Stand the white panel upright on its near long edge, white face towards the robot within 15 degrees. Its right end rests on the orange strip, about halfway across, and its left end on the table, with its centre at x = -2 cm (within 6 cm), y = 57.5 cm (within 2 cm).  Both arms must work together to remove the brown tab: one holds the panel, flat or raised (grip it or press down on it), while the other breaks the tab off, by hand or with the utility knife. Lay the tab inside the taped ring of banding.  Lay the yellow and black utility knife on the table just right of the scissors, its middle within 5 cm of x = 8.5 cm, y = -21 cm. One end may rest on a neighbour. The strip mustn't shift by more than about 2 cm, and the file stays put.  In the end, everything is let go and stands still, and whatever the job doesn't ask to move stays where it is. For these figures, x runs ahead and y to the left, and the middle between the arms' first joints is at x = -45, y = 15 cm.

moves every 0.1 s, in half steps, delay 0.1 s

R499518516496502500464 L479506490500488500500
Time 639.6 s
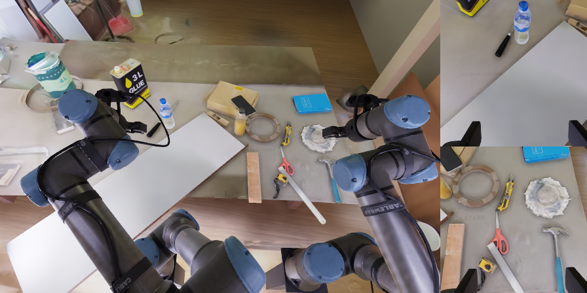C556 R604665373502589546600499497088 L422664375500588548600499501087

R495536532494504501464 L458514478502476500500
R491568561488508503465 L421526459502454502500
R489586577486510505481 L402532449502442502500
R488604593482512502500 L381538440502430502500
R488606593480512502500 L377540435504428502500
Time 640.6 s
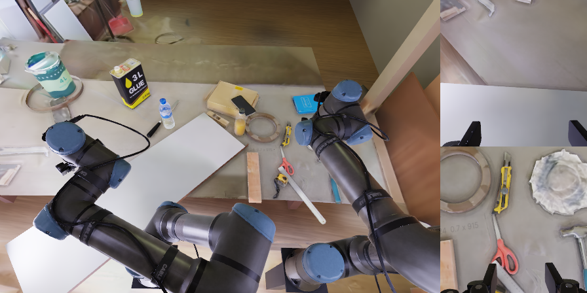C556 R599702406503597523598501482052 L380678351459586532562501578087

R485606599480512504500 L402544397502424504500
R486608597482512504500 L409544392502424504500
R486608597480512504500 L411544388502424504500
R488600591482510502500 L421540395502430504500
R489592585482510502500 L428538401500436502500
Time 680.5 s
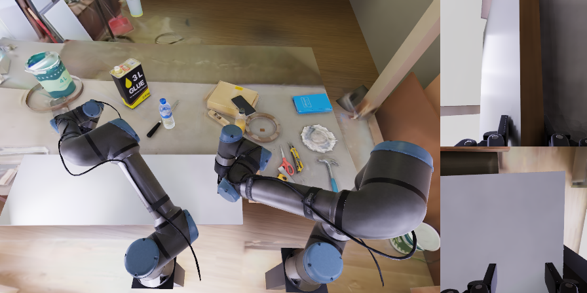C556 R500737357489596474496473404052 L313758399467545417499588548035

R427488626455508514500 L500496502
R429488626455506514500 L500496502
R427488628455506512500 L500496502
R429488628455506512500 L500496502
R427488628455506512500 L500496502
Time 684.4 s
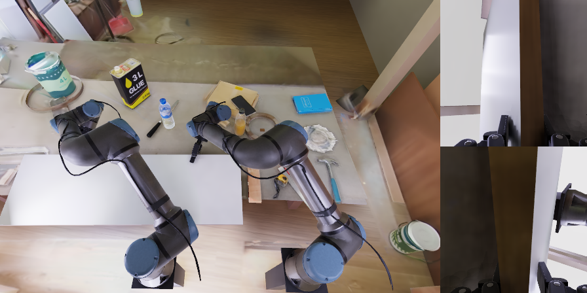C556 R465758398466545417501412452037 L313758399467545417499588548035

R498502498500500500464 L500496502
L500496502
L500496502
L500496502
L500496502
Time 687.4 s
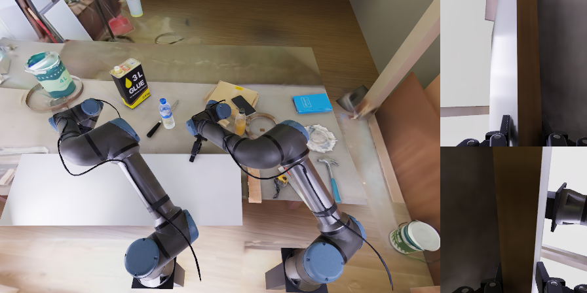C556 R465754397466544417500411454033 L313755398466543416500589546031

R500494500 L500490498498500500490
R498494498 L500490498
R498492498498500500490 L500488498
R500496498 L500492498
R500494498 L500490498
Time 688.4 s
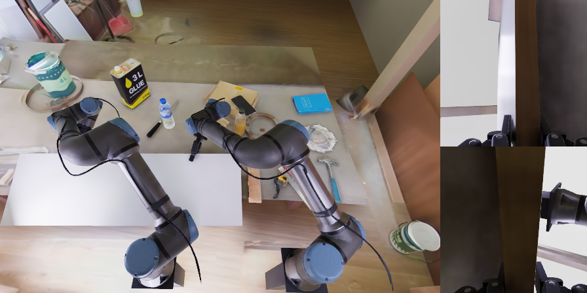C556 R465751397467542416500411455029 L313752398467542416500589545028

R500494500 L500492500
R498496500 L500492500
R498494498 L500490498498500500490
R498492498 L500490498
R500492498498500500490 L500488498
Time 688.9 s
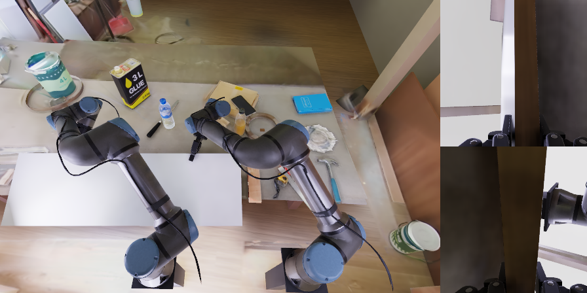C556 R465750396467542415500410456028 L313751397467541415500590544027

R500494500 L500492500
R500494500 L500490500
R498496500 L500492500
R498494498 L500492498498500500490
R500494498 L500490498
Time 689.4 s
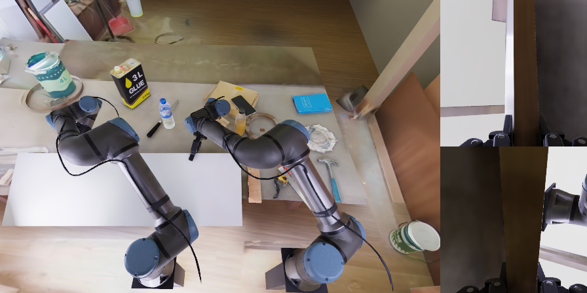C556 R465748396467541415499410457026 L313749397467541415500590543026

R500494498 L500490498
R500496500498502500490 L500492500
R500494500 L500492498
R498494498 L500490498
R500494500 L498490498
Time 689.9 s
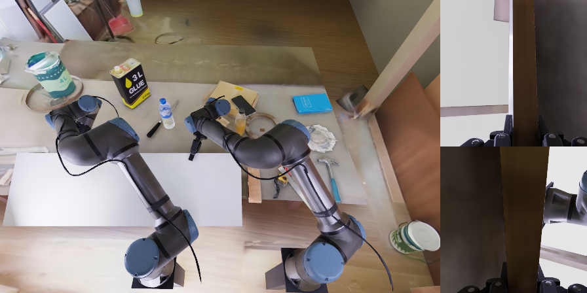C556 R465747395467540415499409458025 L313748396467540415500591542025

R500494500 L500490498
R500494498 L500490498498502500490
R500494498 L500490498
R500494498 L500490498
R500494498498500500490 L500490500
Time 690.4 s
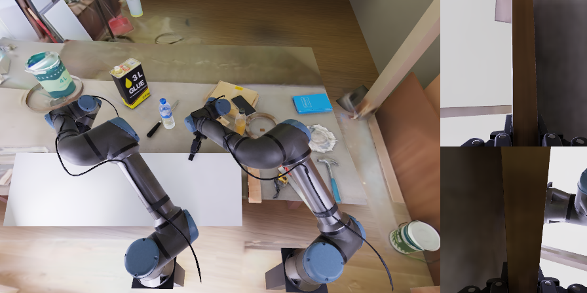C556 R465746395466540415499409458024 L313747396466540415500591542024

R500492498 L500490498
R500492498 L498490498
R498496500 L498494500
L498494500
L498494500
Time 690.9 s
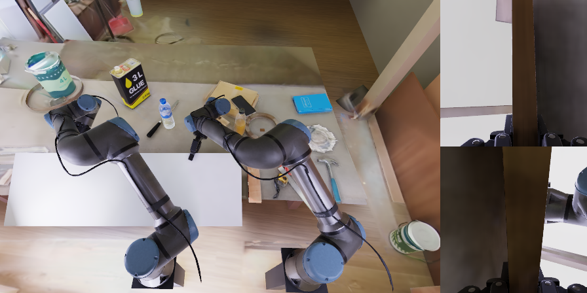C556 R465745394467539414499409458024 L313746396466540415501591542024

L500494500
L500496500
L500496500
L500496500
L500496500
L500496500
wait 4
R500500504 L500496504
R499498508 L499494508
R499494512 L499492514
R501496516 L501494514
R502494518 L502494518
R502492520502500500490 L502492520502500498490
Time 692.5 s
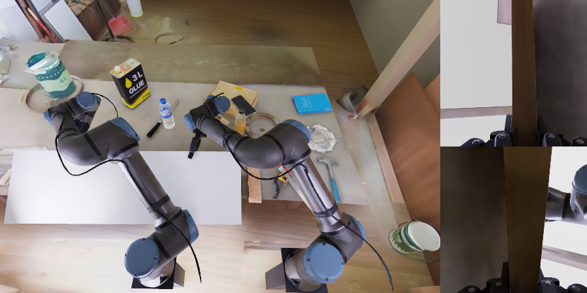C556 R465743396467539414499409458024 L313744398466540415501591542024

R502492520504502500490 L502490522504500498490
R502490518506502501490 L502488520
R502488518 L502486520504500500490
R502486518506500501490 L502486518504500500490
R502484520 L503486516506500501490
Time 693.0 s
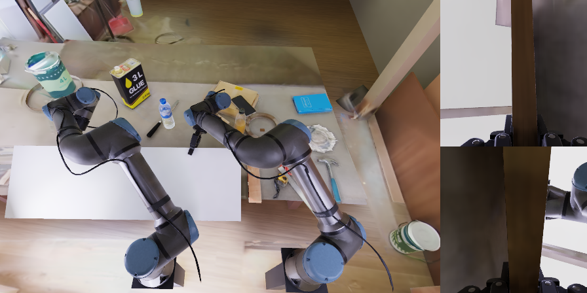C556 R465740400466542416499410456024 L313740402466542416501590544024

R503486516506500501490 L502484518506500501490
R503482516506502501490 L501482516506500501490
R501484514508502501490 L500480518506500501490
R501482514506500501490 L501480514506500499490
R503480514508500501490 L501478514508500499490
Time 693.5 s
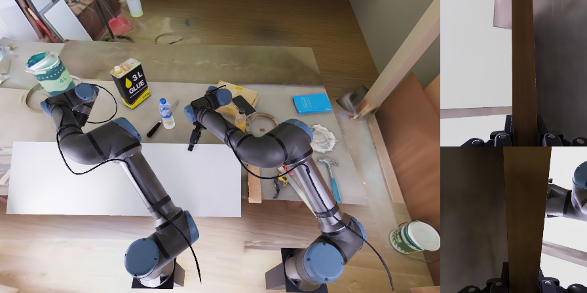C556 R465736403466545418499412452024 L313736406465545418501588548024

R503480514506500501490 L501478512508500501490
R503482512508502499490 L501478514508500501490
R501480512506500501490 L501476512506500501490
R501480510508502501490 L501476512506500501490
R501478508508500501490 L501476510508500501490
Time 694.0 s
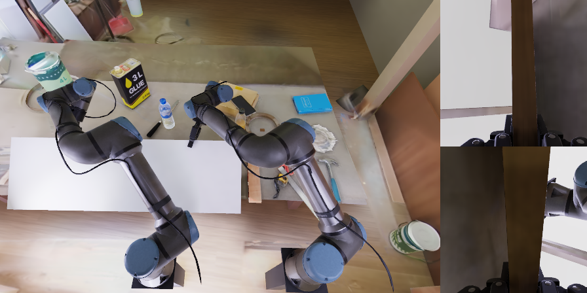C556 R465731405465549420499415448024 L313731408465549420501585552024

R501480508508502501490 L501476510508500501490
R501478508508500501490 L501474510508500501490
R501478508508500501490 L499476508506500501490
R501476508508500501490 L499474508508500501490
R501476506508500501490 L499474508508500501490
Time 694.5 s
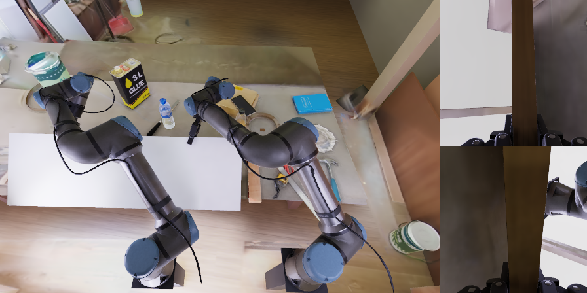C556 R465726406465554423499418443024 L313726410465553423501583556024

R499476506508500501490 L499472506508500501490
R502476504508500501490 L500474504508500501490
R500476504508502501490 L498474504508500501490
R500476504508502501490 L500476502508500501490
R500476502508500501490 L498476502508500501490
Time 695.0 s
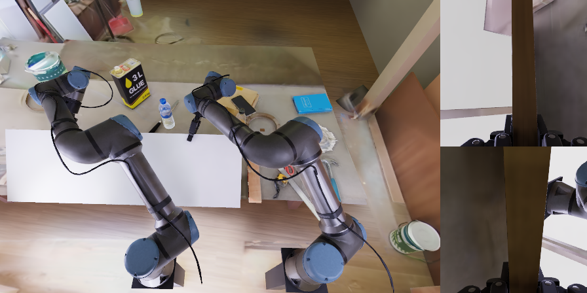C556 R465721407465558426499421439024 L313720411465557426501579561024

R500476502508500501490 L500474502508500501490
R500478502508500501490 L498476502508500501490
R500478500506500501490 L500478500508500501490
R500482500506500501490 L498482500506500501490
R500486500 L500484500
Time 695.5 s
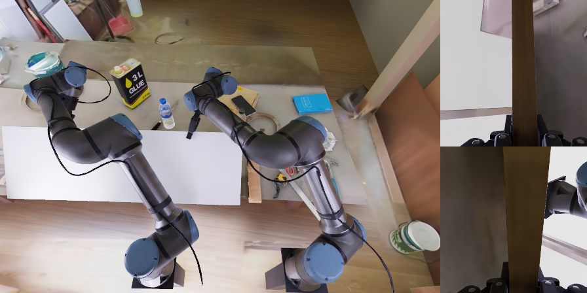C556 R465716407465561429499424435024 L313715412464561430501576565024

R500492502 L498492500
R502496502
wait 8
R502496504 L500498502
R501494506 L500496504
R501490510 L499492508
R501492514 L501494510
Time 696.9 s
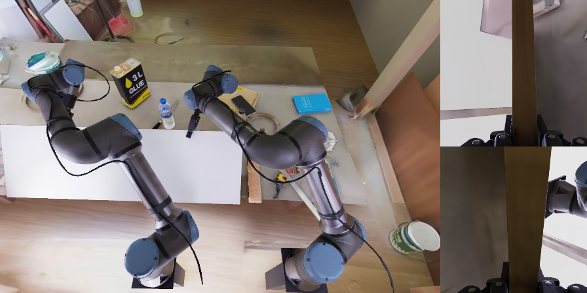C556 R465714407464562430499425434024 L313713412464562430501575566024

R503492516 L501496512502500498490
R503490516504500498490 L501494512
R503488514506500499490 L501492510504500498490
R503486512508500499490 L501490506506500501490
R503484506508500501490 L502488504508500499490
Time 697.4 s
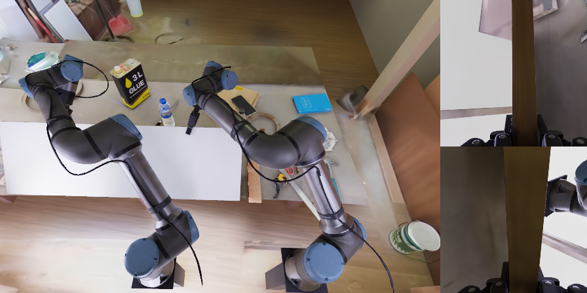C556 R464711410465564432499427432024 L313710414464564432501573568024

R504482504510500501490 L502482504510500499490
R502482504512500499490 L500482502510500499490
R502482502512500499490 L500482502510500501490
R502482502512500499490 L500484500510500501490
R502484502510500499490 L502484502510500499490
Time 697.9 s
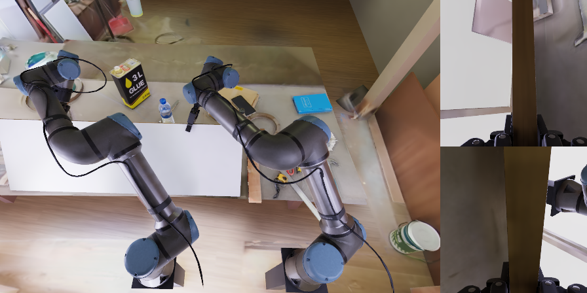C556 R465707410464569437499432426024 L313706415464569437501568574024

R502482502512500499490 L500484500512500499490
R502482502512500499490 L500484500512500499490
R502482500512500499490 L500484500512500499490
R502482502512500499490 L500484500512500499490
R502482500512500499490 L502484500512500499490
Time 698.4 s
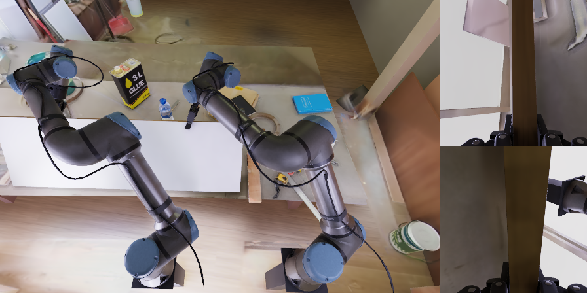C556 R465703411465575444499439421024 L313701415465575444501560580024

R502482500514500499490 L502484498512500501490
R502484500514500499490 L500484500512500499490
R502484500514500499490 L500486498512500499490
R502484500514500499490 L500486500514500499490
R502484498514500499490 L500486498514500501490
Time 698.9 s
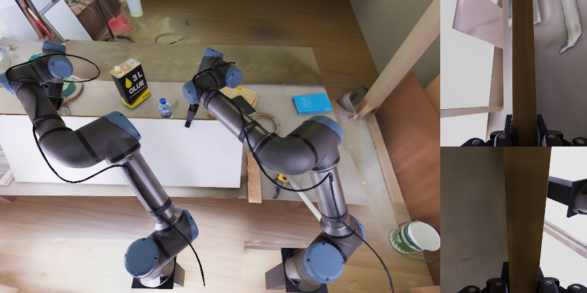C556 R465698411465580452499448415024 L313697415465580452501552585024

R502484498514500499490 L500486498514500499490
R500486498514500501490 L500488496512500499490
R500488498512500501490 L500490496512500499490
R500488498512500499490 L500492498510500501490
R502490498508500499490 L500494498508500499490
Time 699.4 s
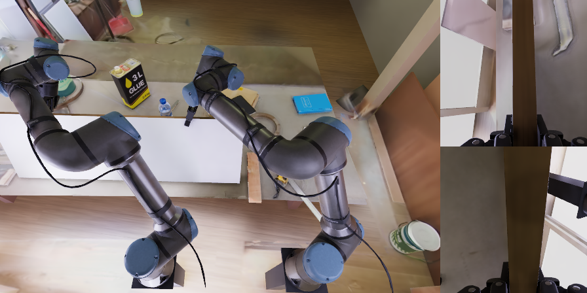C556 R465695410465585460499457410024 L313693414465585460501543590024

R502494498508500499490 L502496500506500499490
hold
hold
L500504500
L500504500
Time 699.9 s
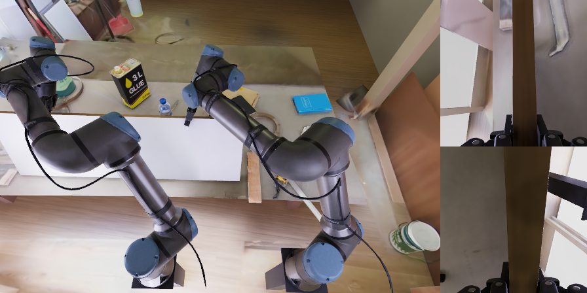C556 R465694410465586464499461408024 L313692414465586463501539592024

L500504500
L500504500
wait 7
R500498498 L500502498
R501498494 L501502494502500500490
R501496488504500500490 L501498488504500500490
R499494484506500501490 L499498484506500501490
R500492478508500501514 L500496478508500499514
R500490476508500499507 L500494476510500499507
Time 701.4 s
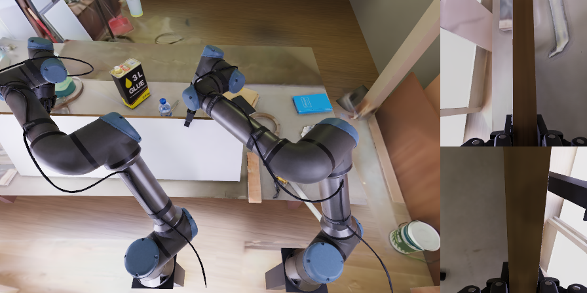C556 R465693408465587466499464407024 L313692412465587466501537593024

R499490468510500499507 L499492468512500499507
R497488466512500499500 L501492466512500499500
R497490460514500501500 L501492460512500499500
R497490460514500501500 L501492462514500499500
R497492460514500499500 L501494462514500499500
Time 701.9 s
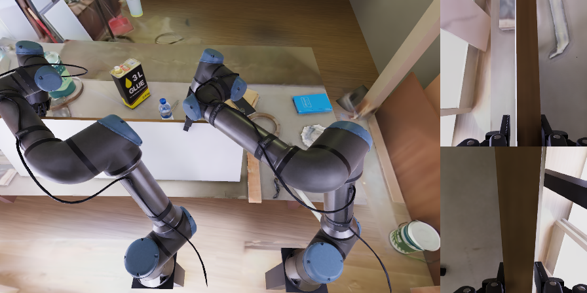C556 R465691401465590475498472404031 L313689404465590475501528596031

R497492460514500499500 L501496462514500499500
R497492460514500499500 L501498460514500499500
R498494458514500501500 L501500460514500497500
R498496458514500499500 L501504460514500497500
R498498458514500499500 L501506460514500497500
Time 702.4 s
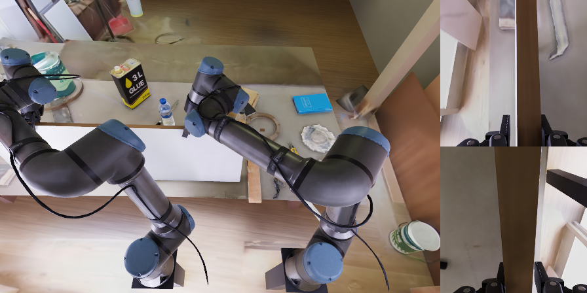C556 R465689392466593485498484401031 L313688395465593485501516599031

R497498460514500499500 L501506460514500499500
R497500460514498501500 L501506462514500499500
R497500464512498501500 L501506466512500499500
R497500466510500501500 L501508470510500499500
R498500474508500499500 L502506476508500499500
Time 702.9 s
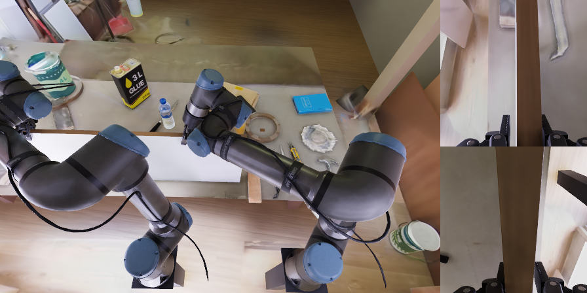C556 R465689383466594495499495400031 L313688386465594495501505600031

R498502476508500499500 L502506480508500499500
R499502484506500499500 L501504486506502499500
R499500486 L501504490
R499500494 L502504496
R496500496 L502504498
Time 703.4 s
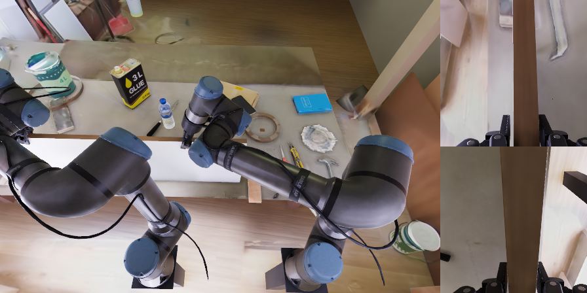C556 R465689379466594500498500400031 L313688382465594500502501600031

L502504500
L502504500
L502504502
L502506502
L502504502
L502504500
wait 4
R502502502 L500504504
R501502506 L499508506
R501502506502500500469 L500506504502498500468
R502500504502500500469 L500502500502498500468
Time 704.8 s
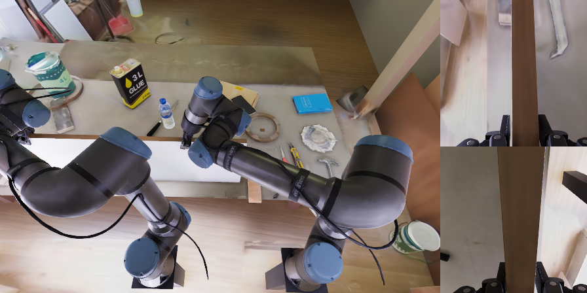C556 R464689379466594500498499400031 L313690383466594500502501600030

R502500502500500500470 L500500500502500500470
R502500500500500500476 L500498500500500500476
R502500500500500500476 L500498500500500500476
R502500500500500500476 L500498500500500500476
hold
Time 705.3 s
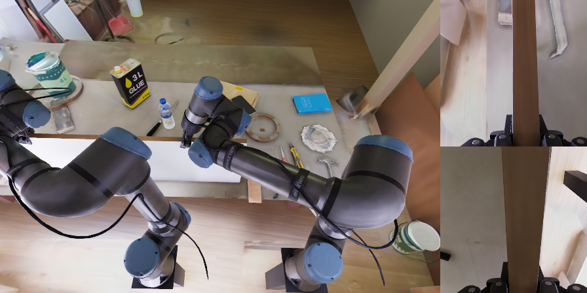C556 R464689379466594501498500400024 L313690383466594500502500600024

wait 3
R500498500 L498496500
R500496500 L498496500
R500492500 L498492500
R498486502 L496488500
R496480502 L494484499
R494474503 L492480499
